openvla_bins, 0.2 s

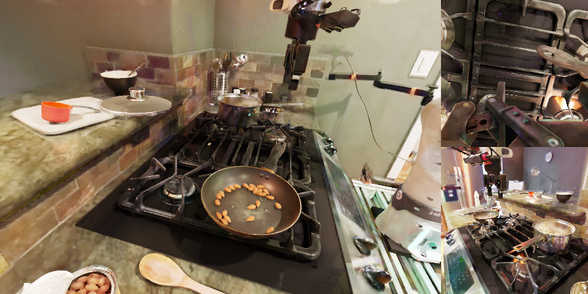R 186 -164 578, -8 89 45, -10 44 -89, 82. Camera 387, 6 -88 -48

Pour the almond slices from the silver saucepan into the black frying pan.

127 120 150 132 100 134 211
